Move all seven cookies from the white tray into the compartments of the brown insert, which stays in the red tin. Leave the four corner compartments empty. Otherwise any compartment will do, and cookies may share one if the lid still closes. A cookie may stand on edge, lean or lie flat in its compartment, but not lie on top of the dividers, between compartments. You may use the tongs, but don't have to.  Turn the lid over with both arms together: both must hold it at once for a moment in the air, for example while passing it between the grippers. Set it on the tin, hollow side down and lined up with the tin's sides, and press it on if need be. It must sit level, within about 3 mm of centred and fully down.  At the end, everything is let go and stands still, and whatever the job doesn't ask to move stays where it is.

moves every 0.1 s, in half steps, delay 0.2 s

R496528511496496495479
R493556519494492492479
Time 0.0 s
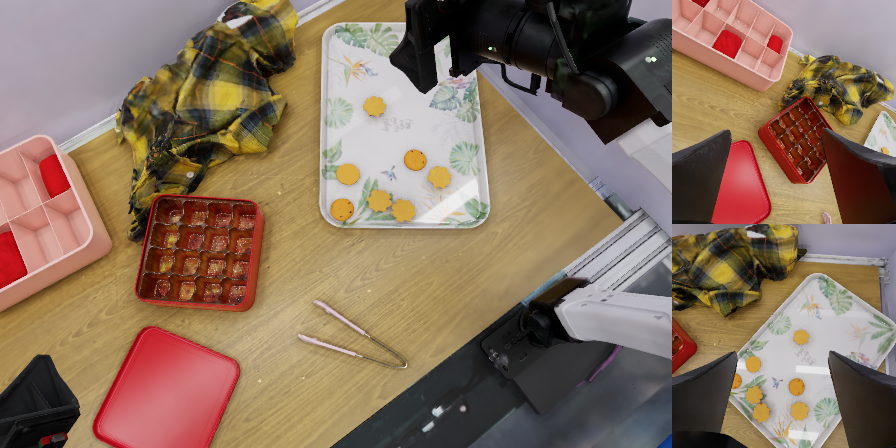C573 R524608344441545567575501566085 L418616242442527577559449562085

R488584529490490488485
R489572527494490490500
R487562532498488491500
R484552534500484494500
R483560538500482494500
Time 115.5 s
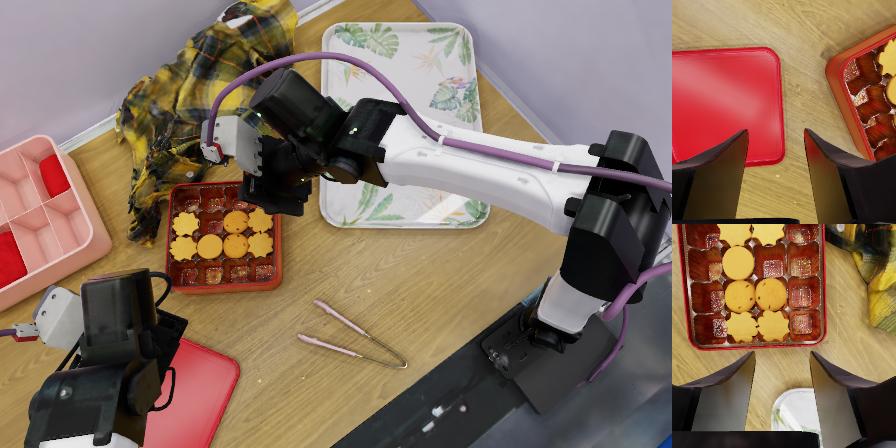C573 R473656309430571498497500600051 L434660255454586523537496593052

R533426533505506546500 L517584499494496502500
R526430528504504539500 L515578496493496501500
R527424529505504543500 L508550494494496502500
R534422528505502546500 L499520496
R539436522504502541500 L496506493
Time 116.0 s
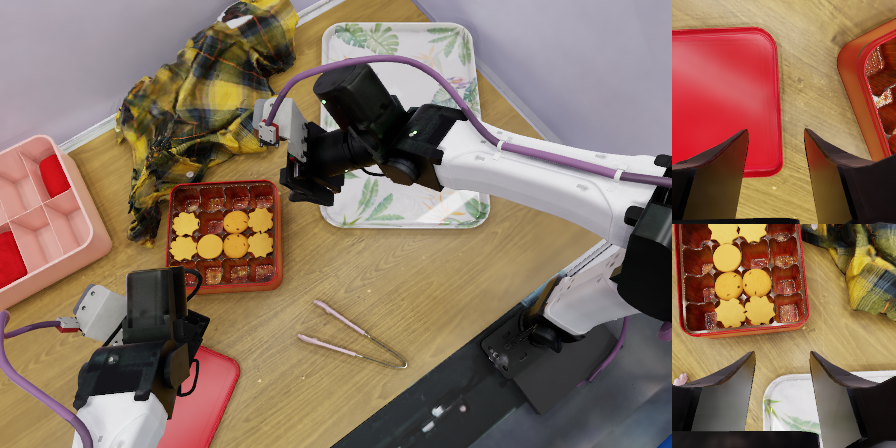C573 R481651314419558502502499600051 L438672255456588518537499593052

R547426534505506546500 L497508487495496504500
R543418532507504549500 L497508484495498504500
R539428525505502543500 L497508481493498504500
R543424529506502545500 L497508481493498504500
R539424525506500545500 L497506487495498504500
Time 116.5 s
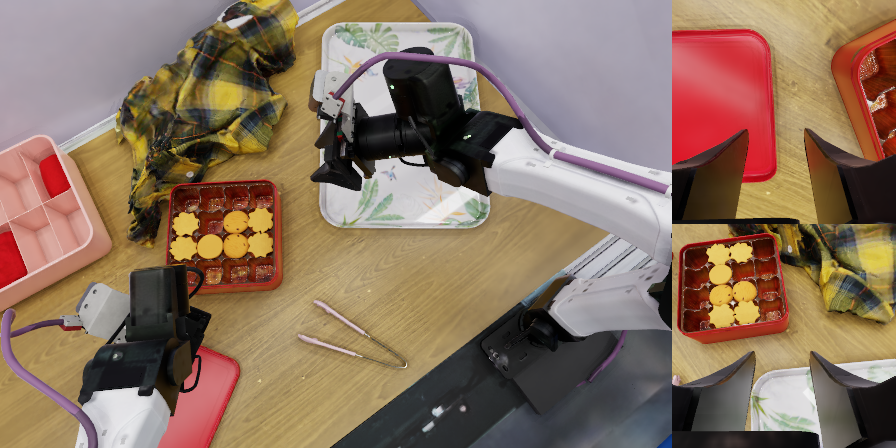C573 R492644321408538509510500600051 L438673257456588519536498593052

R542430522505500543500 L497504487
R529440512506498532500 L498504488
R521440509507498530500 L499500493
R517446504506498526500 L499498496
R522454505505498525500
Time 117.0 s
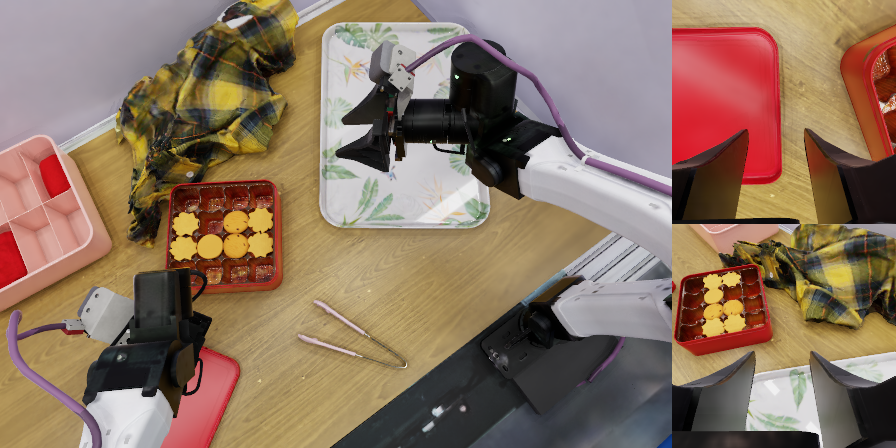C573 R500638327403521513514501599051 L437674255454587518535499594052

R523456509505500522500
R518458506505500519500
R517460504506500516500
R517464504504500515500
R518466506504500515500
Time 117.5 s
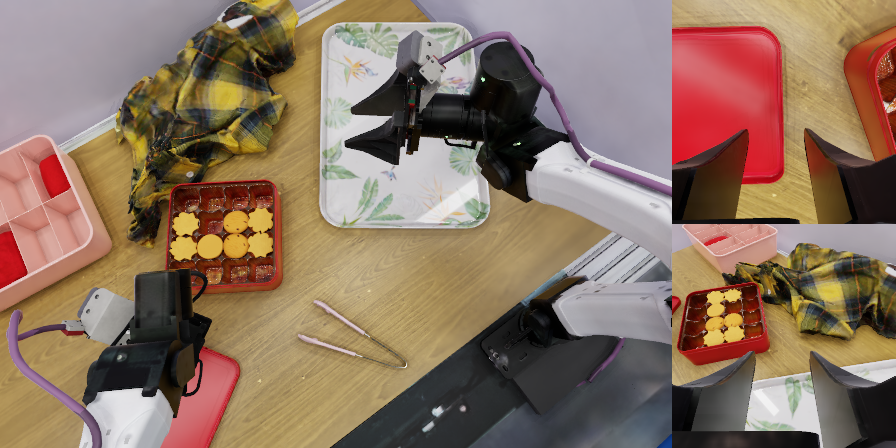C573 R503635329401510514514501599051 L437674255454587517535500594052

R517468504503500513500
R511474501503500510500
R506478498501500507500
R503482497
R503484497
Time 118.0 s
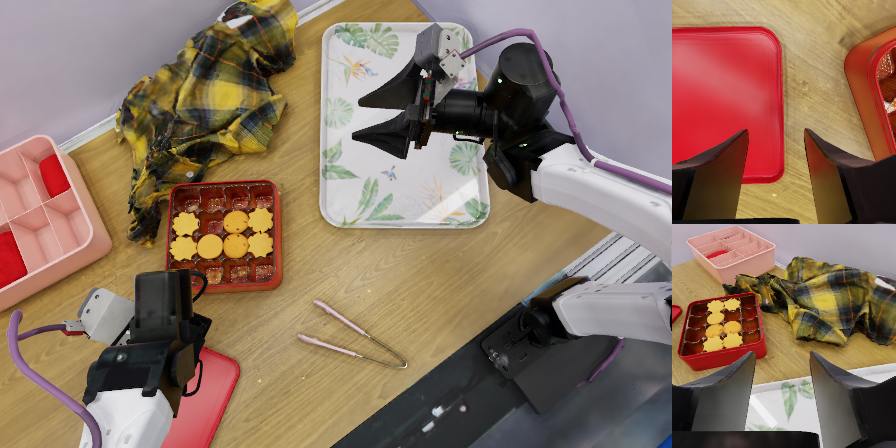C573 R506632330401504515515500599051 L437674255454587517535501594052

R504486499
R504486499
R503488500
R503490500
R501496502
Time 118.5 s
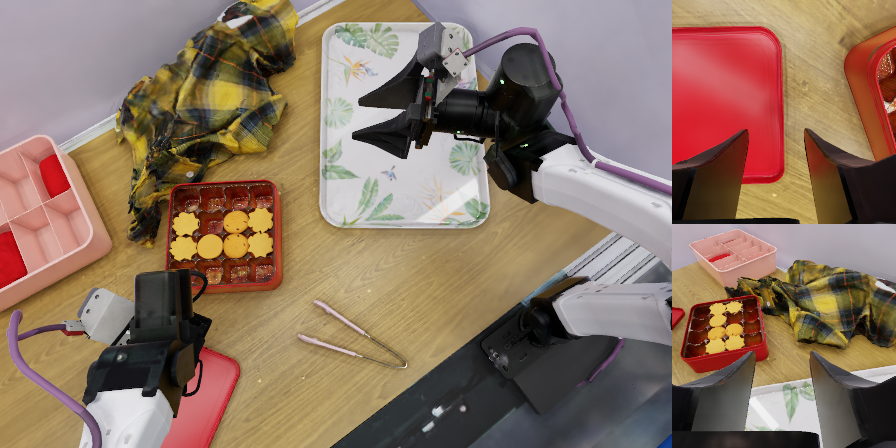C573 R506630330401502514515501599051 L437674255454587517535501594052

hold
hold
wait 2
L501516504500498500472
L502530509500498500472
L502540509500496500479
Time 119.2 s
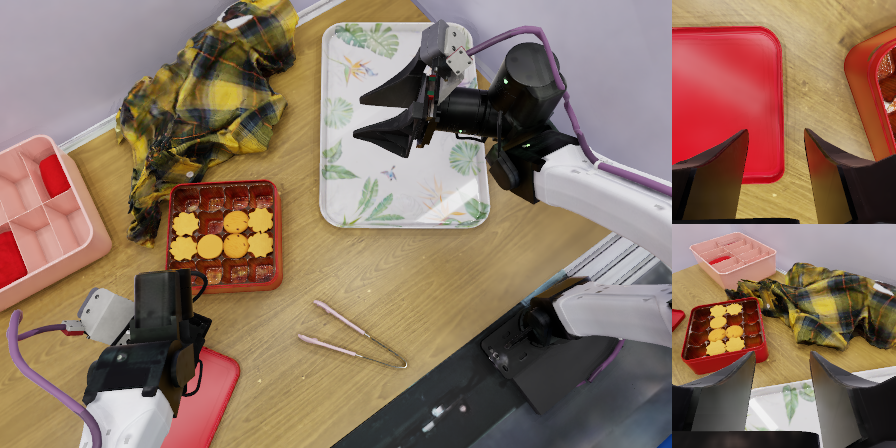C573 R506630330401502515515501599051 L437674255454587517535501594049

L502540509
L502544509
L502540509
L502540509
L502540506
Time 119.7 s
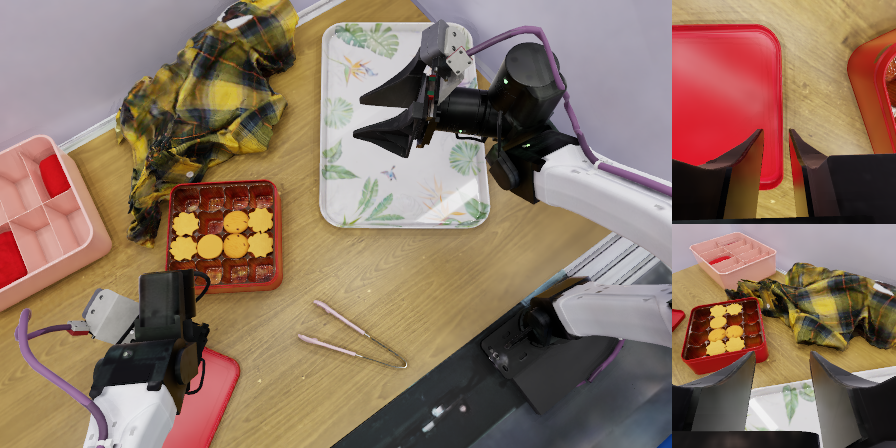C573 R506630330401502515515501599051 L437677255454587516534501594024

L501540507
L501540507
L501536507
L502530506
L502524506
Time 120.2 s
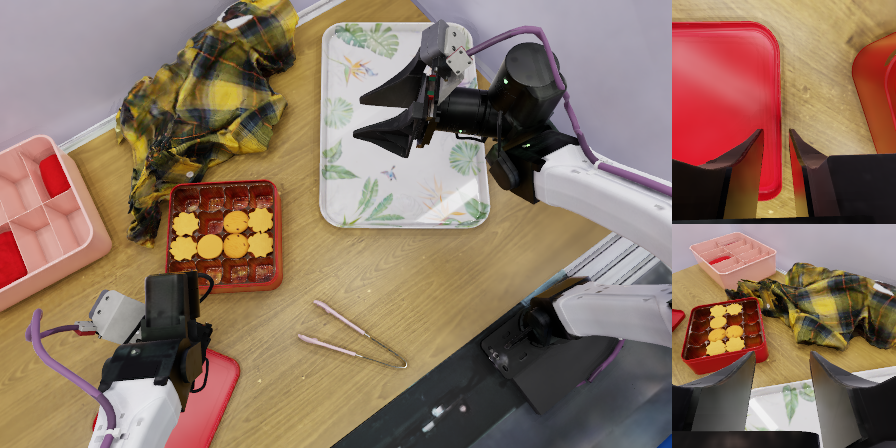C573 R506630330401502515515501599051 L437682255454587516534500594024

L501522504
L503522503
L503522503
L501518502
L501510502
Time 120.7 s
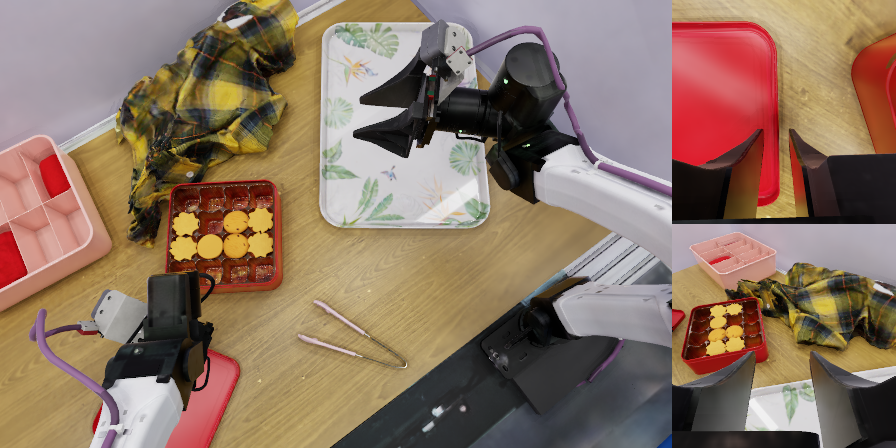C573 R506630330401502515515501599051 L437683256454587517534500594024

hold
hold
hold
hold
hold
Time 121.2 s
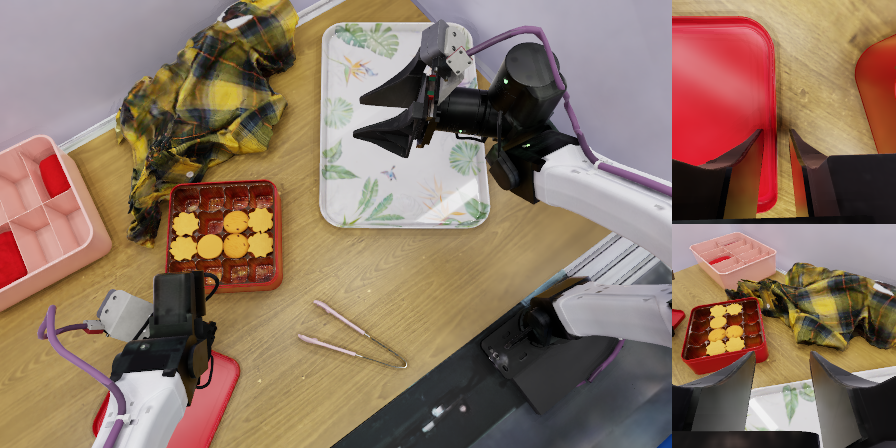C573 R506630330401502515515501599051 L438685256454587516533500594024

L499500498500500500476
L499500498500500500476
L499500498500500500485
hold
hold
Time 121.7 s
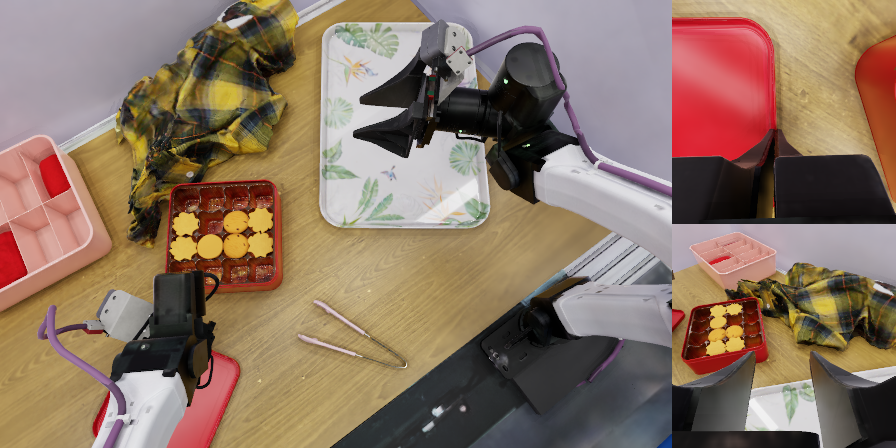C573 R506630330401502515515501599051 L438685256453587516533500594002

hold
L499452498
L499404498
L501360502502500499499
L502322514510500499499
L503358510510500499499
L513384510518500493499
L524404516525498489499
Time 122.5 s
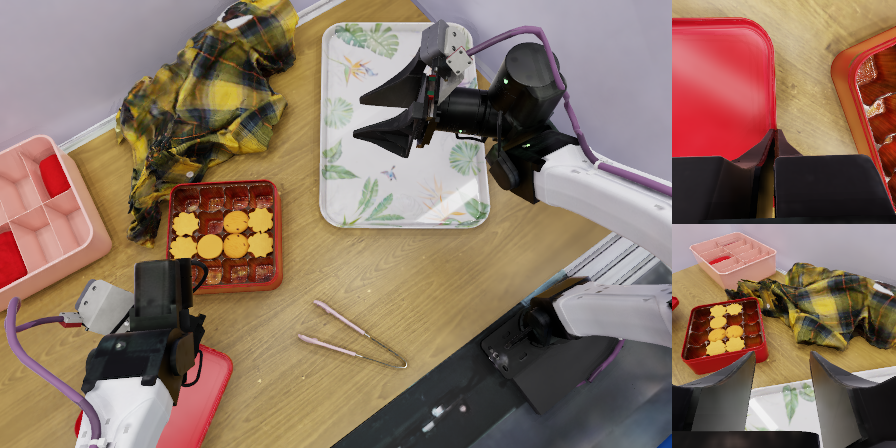C573 R506630330401502515515501599051 L437669259453586519533498594002

L536394543538496486499
L546372573554496483499
L553362594563496481499
L557366598564496480499
L559368610564496480499
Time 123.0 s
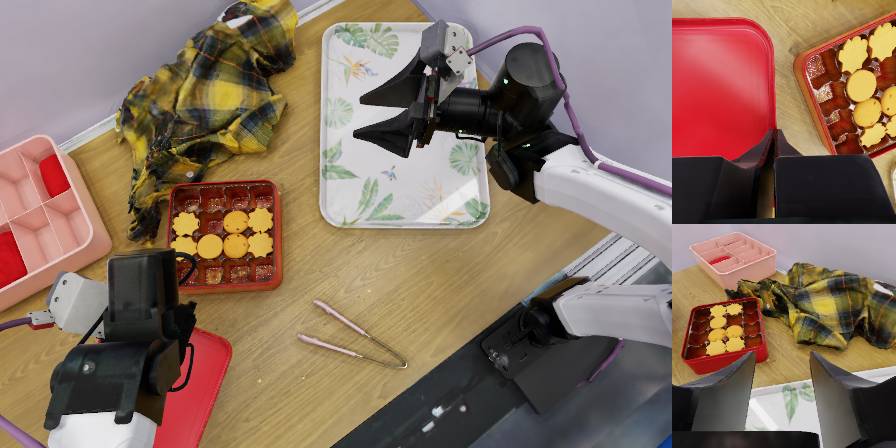C573 R506630330401502515515501599051 L441654264455584531531482594002

L562368617567496480499
L547392593554498483499
L547398599554498483499
L549404605554496483499
L554400614558498482499
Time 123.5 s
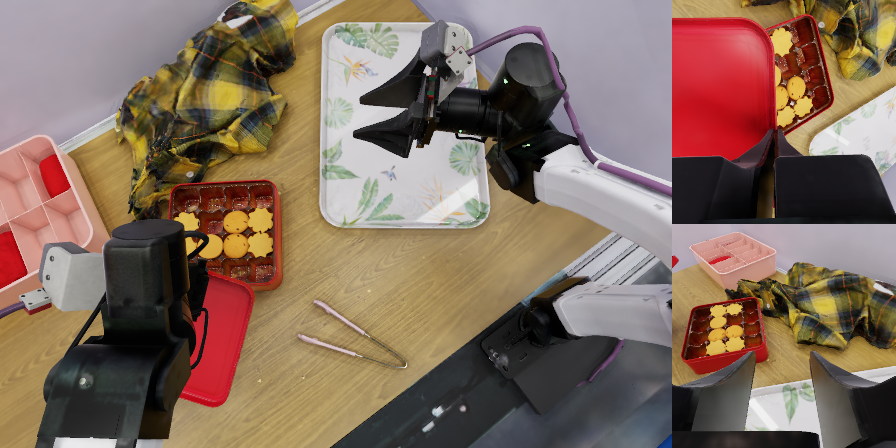C573 R506630330401502515515501599051 L450637280460574554525452584002

L555398618560498484499
L546400608555496485499
L539398606557494486499
L542396606558494485499
L539400598557496486499
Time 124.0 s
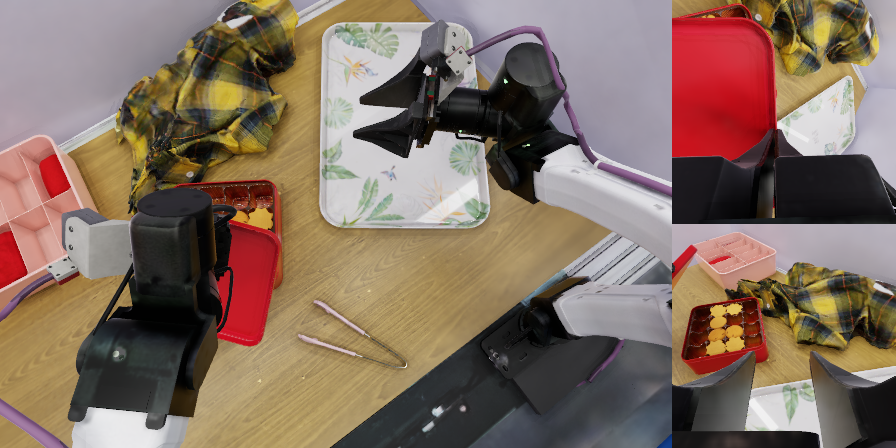C573 R506630330401502515515501599051 L459629296464562569519432571002

L540398600559496487499
L541394601562494487499
L538396591558494488499
L540394594562496487499
L539392593564496486499
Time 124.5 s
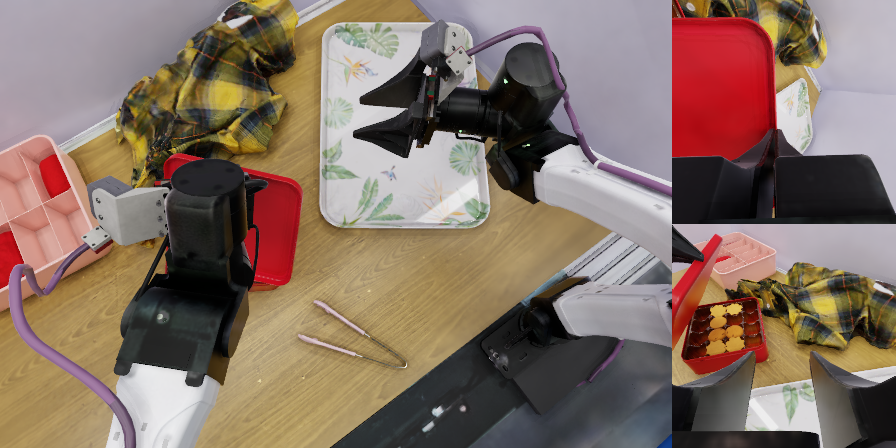C573 R506630330401502515515501599051 L466624310465548581514418555002

L531396581559496487499
L531398574561496485499
L529398565558496485499
L526396559558498485499
L523406549549498487499
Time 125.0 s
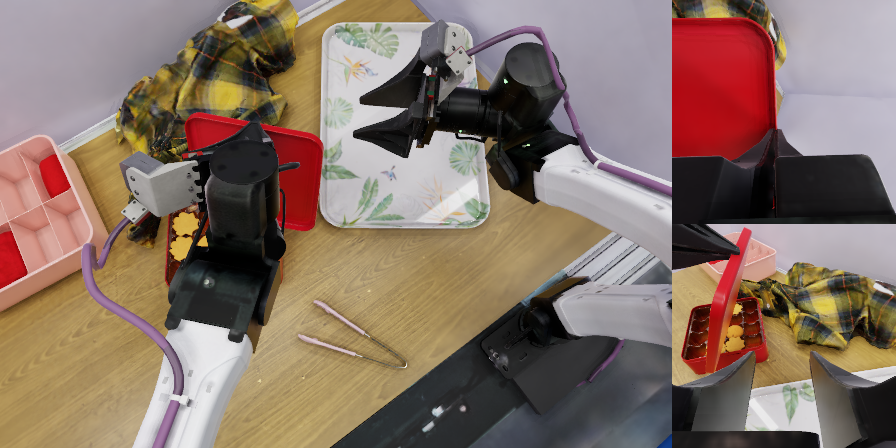C573 R506630330401502515515501599051 L471620322464531588508407536002

L522410542548500488499
L520410536546500490499
L520410533545500488499
L519416529543500489499
L519422529539502491499
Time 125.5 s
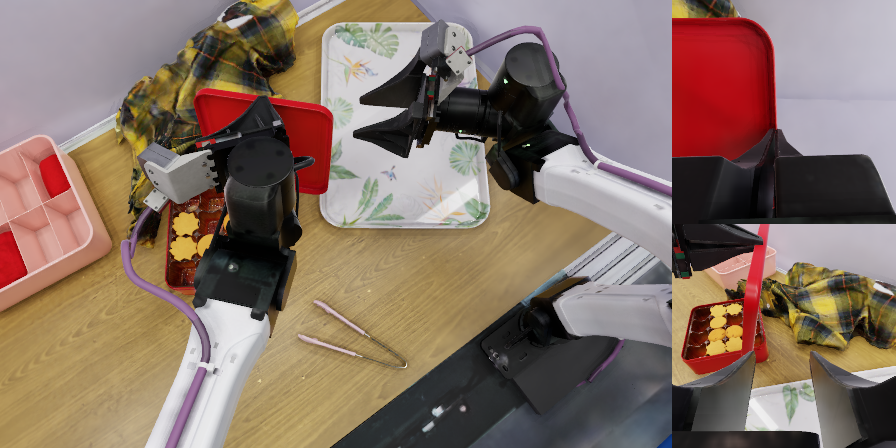C573 R506630330401502515515501599051 L473618328463520591505403523002

L518422527539502491499
L517424523536502490499
L515424518532504491499
L515422511528504492499
L513422510526504494499
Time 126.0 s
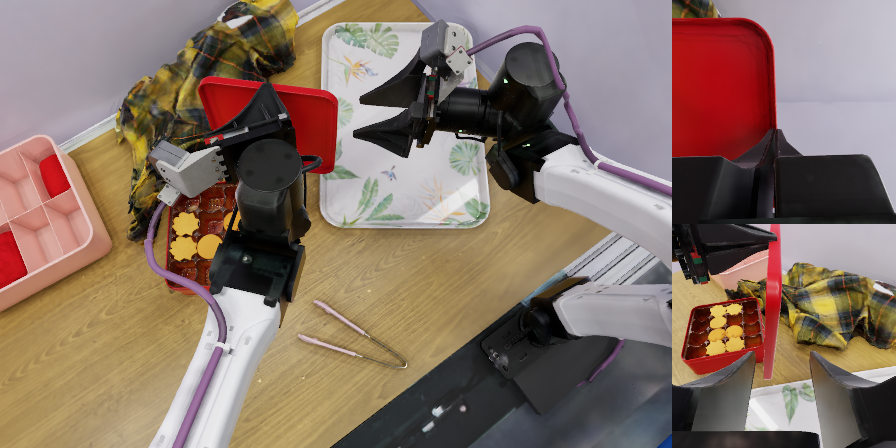C573 R506630330401502515515501599051 L475618332461512592502401514002

L512424508525504495499
L514426507525506495499
L512434505522506495499
L511456504513504497499
L507480502506504498499
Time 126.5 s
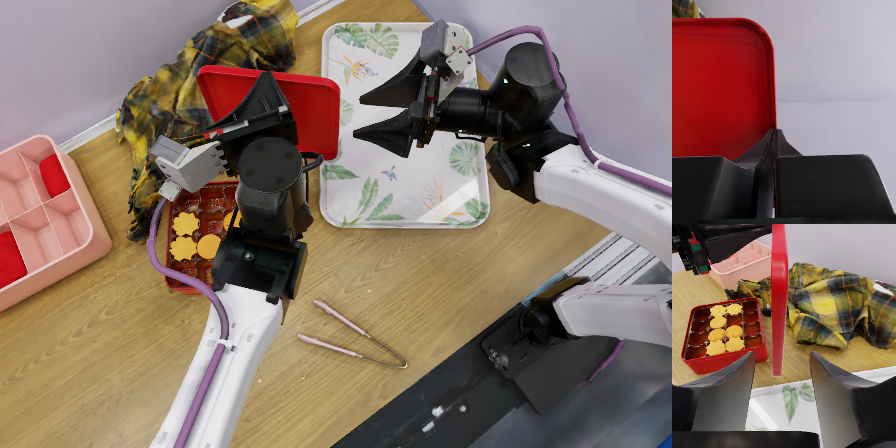C573 R506630330401502515515501599051 L475610333462504592500400504002

L506496500
L503506500
L503510500
L503510500
L500510500
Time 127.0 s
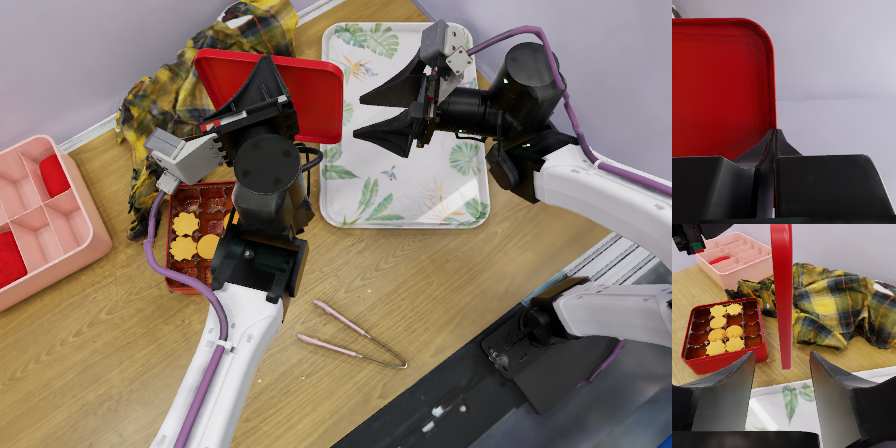C573 R506630330401502515515501599051 L476607333462501593499400500002

L500510500
L499510498
L497510500
L497510500
L497510500
R487500503503500500491 L497508500
R478500505504500499491 L499508498
R471500506504500499494 L499508498
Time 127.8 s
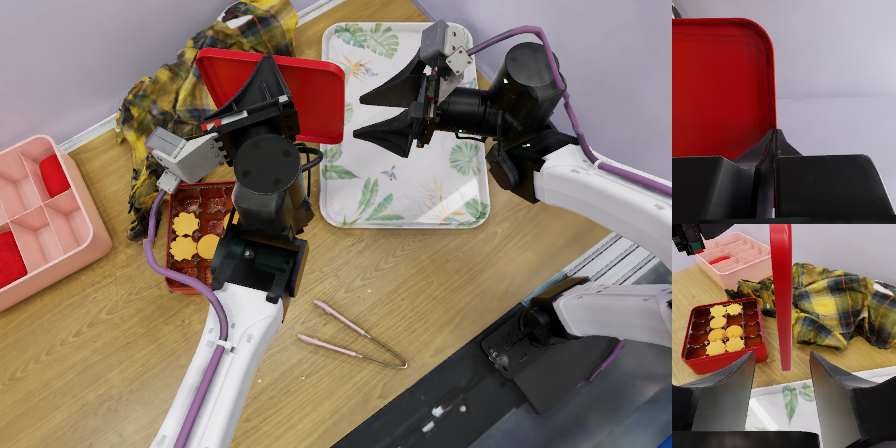C573 R506630330401502515515501599050 L477607333463501593499400500002

R476498502 L499506498
R479498502 L499504498
R481500503 L497504500
R479500502
R476502502
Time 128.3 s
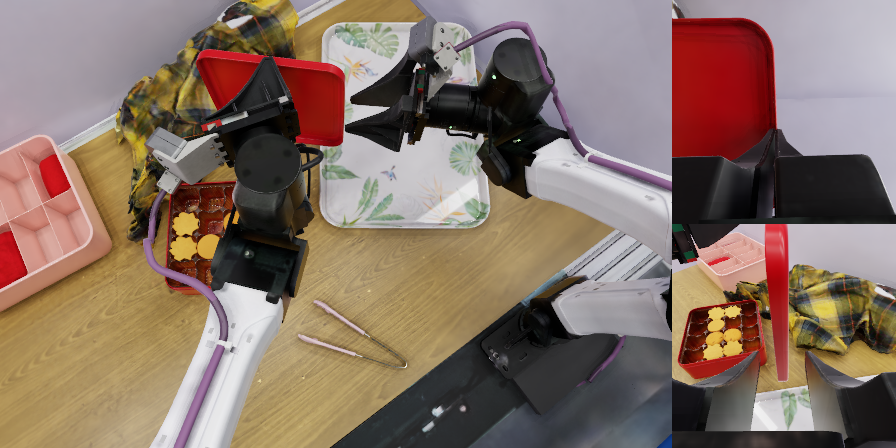C573 R503630331401502514514501599042 L477607333463501593499400501002

R476500502
R481498503
R487496500
R492496499
R493496498
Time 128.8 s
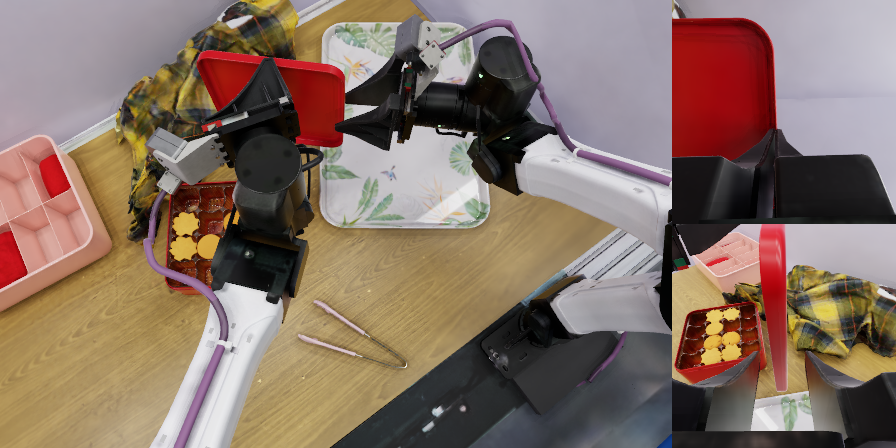C573 R499630331401502514514501599042 L477608333463502593499400502002

R493496498
R495496497
R496498498
hold
hold
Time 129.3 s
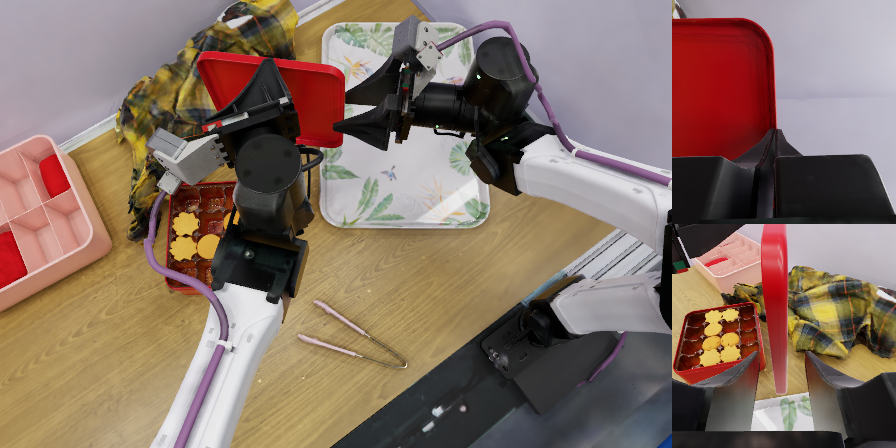C573 R499630331401502515515500599042 L477608333463502593499400502002

R500498500501500502460
R500498500501500502460
R499498498500498500471
R500500500500500500488
R500500500500500500488
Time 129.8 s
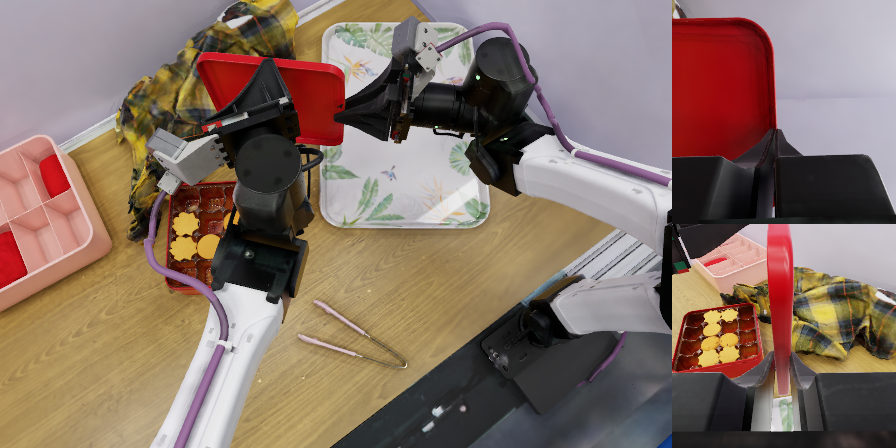C573 R499630331401502515515499599013 L476608333463502593499400502002

R500500500500500500488
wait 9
L502498499500500500521
L502498499500500500521
L500500500500500500518
hold
hold
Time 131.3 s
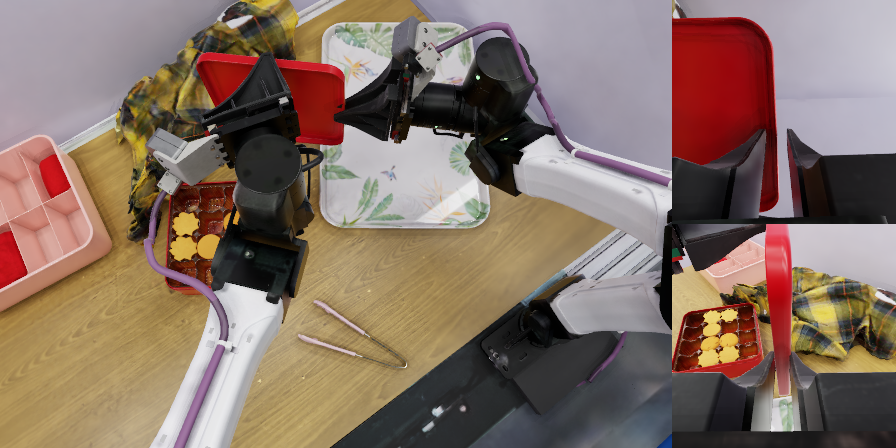C573 R499630331401502515515499599013 L476608333463502593499400502021

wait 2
L495500470
L492498441
L490496432
R501496502 L483480436498506513534
R501492502 L479480447492514525534
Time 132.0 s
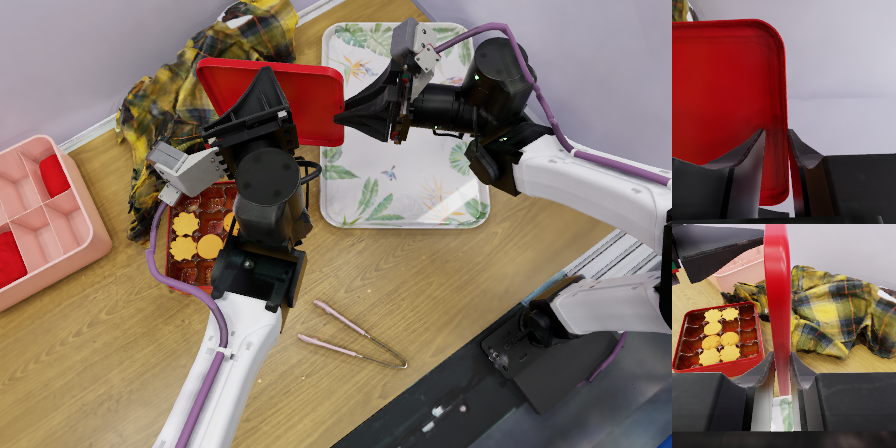C573 R498631331401503514514500599013 L475612329463504593499400504022

R503492503518498500490 L474494451486520536525
R501494504534498497490 L468502453482522544500
R501494504549496496490 L461506454479522546500
R501496502556494495490 L464512454476524549500
R501498502559494495490 L468520453474526550500
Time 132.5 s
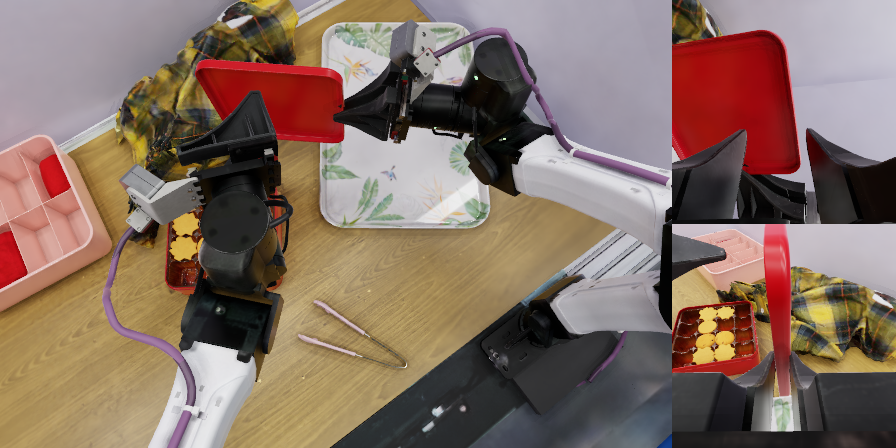C573 R498630332401502515514489598013 L471612318471506596515402511056

R502502499560492494490 L470526452472526550500
R502506496559492492490 L470530449470526551500
R502512493559490489490 L470532449470526551500
R502516490558490488490 L470534449470526551500
R501520489558490488490 L469536448470526551500
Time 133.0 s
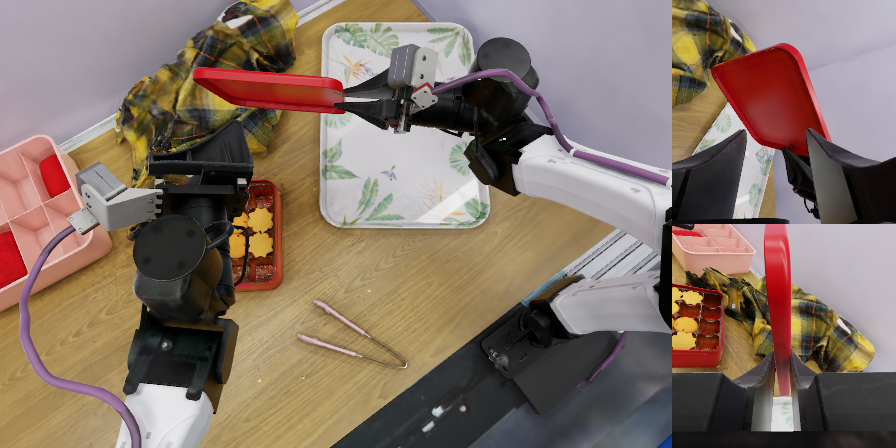C573 R499628335401500514513455589013 L465615311482513598542411520056

R502522487556490489490 L469538448469526550500
R501524486555490488490 L468540446467528551500
R501524486555488488490 L468540443467528551500
R500524487556488489490 L468540443467528551500
R501526486555488488490 L468540443469526550500
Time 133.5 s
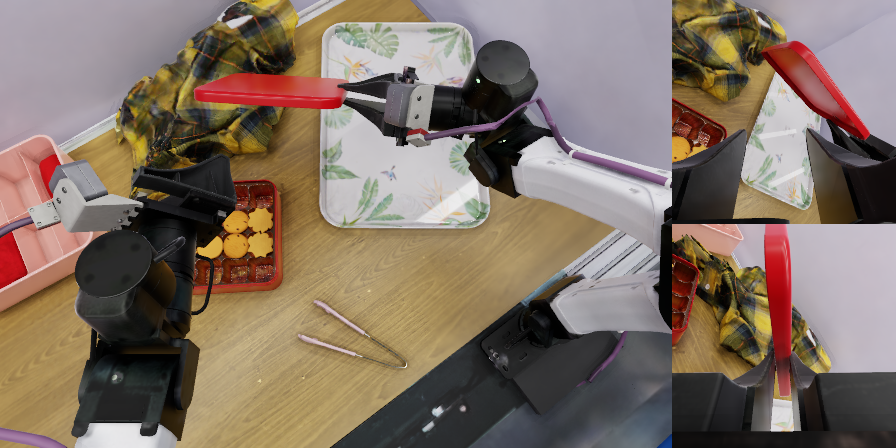C573 R499627336401500512509429570013 L459619303490524597564427524056

R501530486555490488490 L467538442469526550500
R501530486554490486490 L465534443472526550500
R501532489552490487490 L464532442472528550500
R501532489552490487490 L462528443472528550500
R501538489551490486490 L462526443472528550500
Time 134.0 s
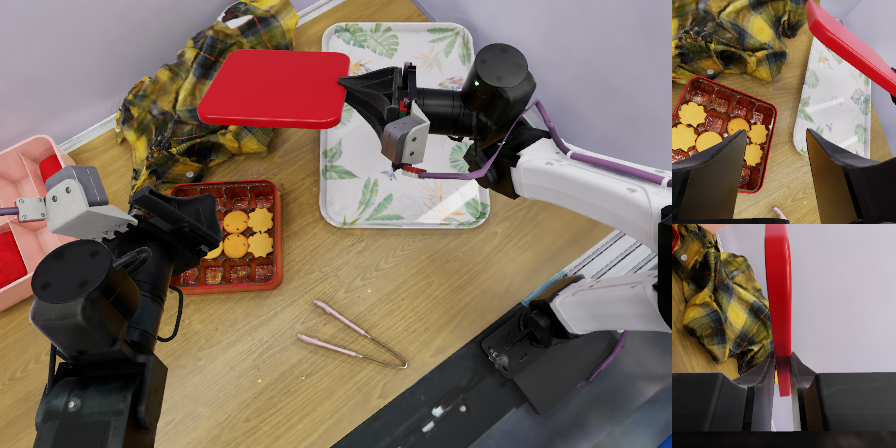C573 R499625337400501510503407536013 L452626294496539592586454523056

R502536487548490486490 L465522446473526546500
R502534487544490487490 L468512453478524542500
R502536487534490487490 L472502461483520535500
R502540487519492489490 L480490473489516527500
R502540487507492489490 L481484477494512524500
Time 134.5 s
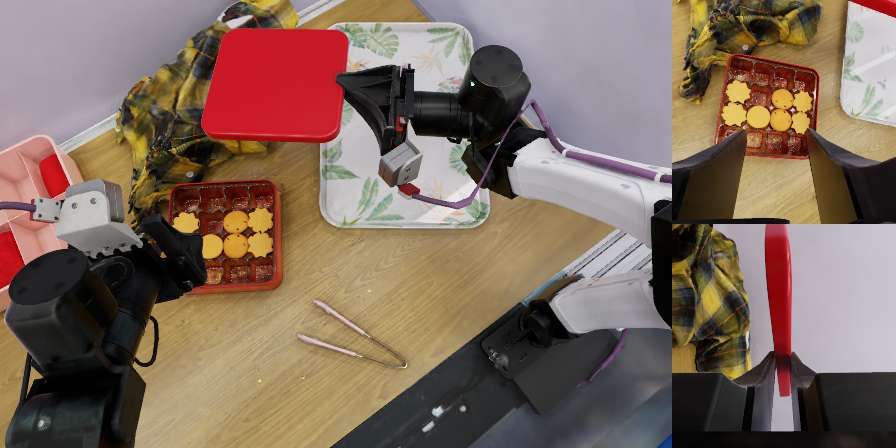C573 R498625337400502508498400504013 L447634285497553585597479516056

R505538488498494491490 L482480481496512519500
R505538488494494492490 L480476483497510518500
R505538488491494492490 L480476483497510518500
R504538489489494493490 L480476483497508518500
R505536490489496493490 L481476484497510518500
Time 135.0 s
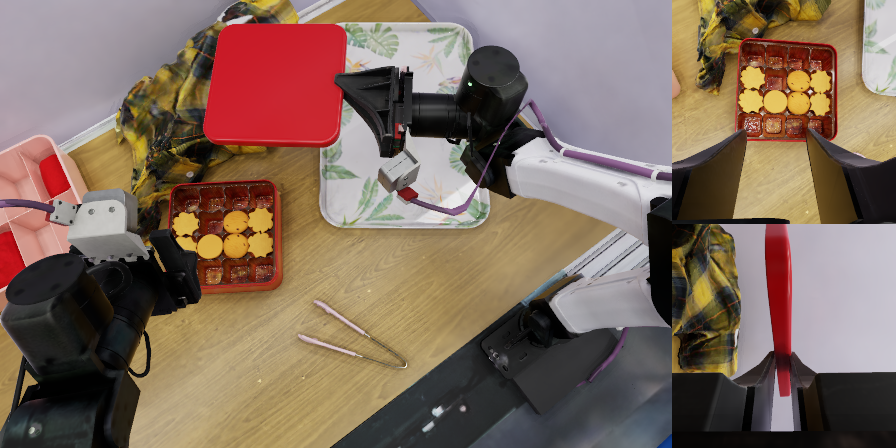C573 R498625337400503507497400496013 L445636282497558581599489511056

R504528492490498495490 L483472489500506516500
R502516496495498497490 L484470493502504512500
L487468498504502507500
L489468499505500506500
R498496501 L489466499504500505500
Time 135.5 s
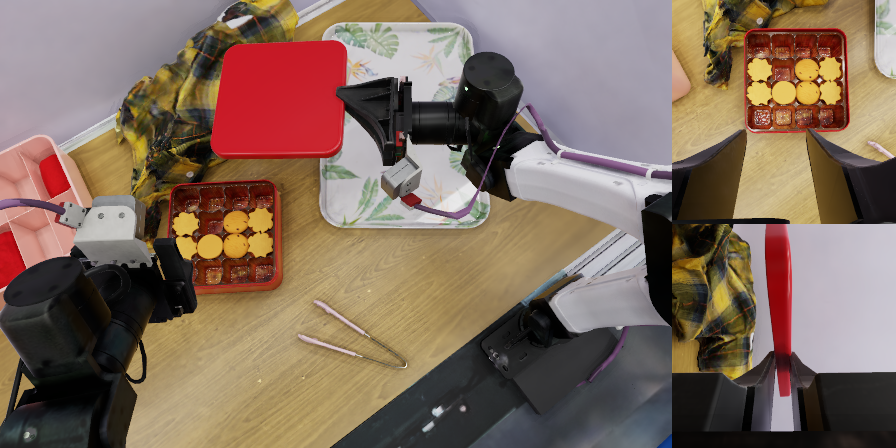C573 R499631335400506504494400501013 L444638280497561579600496506056

R498496501 L489466499505500503500
R500496503 L490468501505500503500
R500494503 L494480500
R498494501 L499494498
R498494501 L502504499
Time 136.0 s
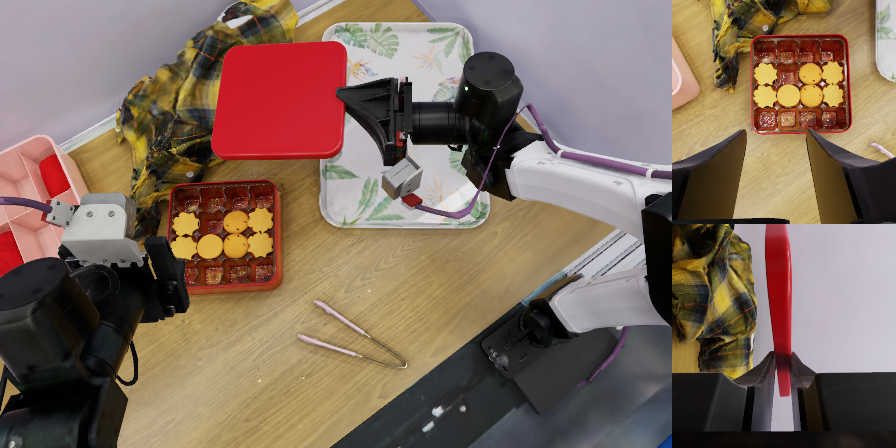C573 R499631335400507504494400501013 L442633280496558581600498506056

R498494501 L502508499
R498494501 L501506502
R498494501 L501504502
R498496501 L501504502
R498496501 L501504502
R498496501 L501504502
R498496501 L501504502
R498496501 L501504502
R482506479 L501504502
R464516457500496500490 L501504502
R451526439 L500504500
R447538427499494498490 L501504502
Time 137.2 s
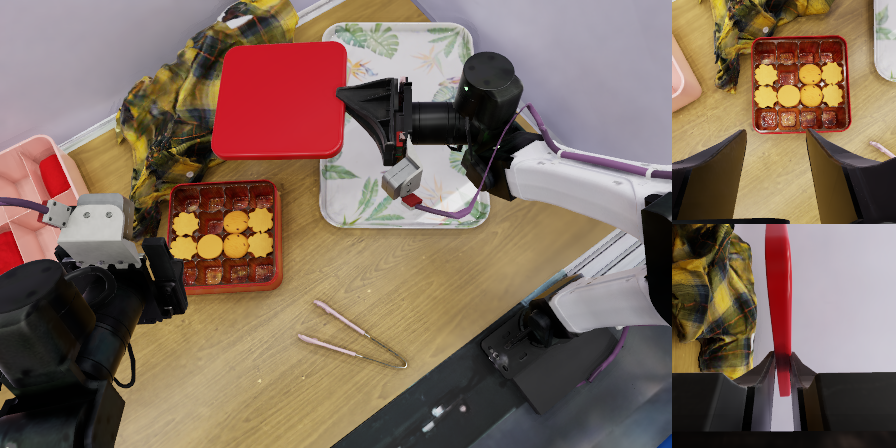C573 R498631335400506504494400501013 L442633279496559581600498506056

R452546431 L500504500
R454546439499502498490 L500504500
R455542441500502500490 L498504501
R455538441 L498504501
R455536441500502500490
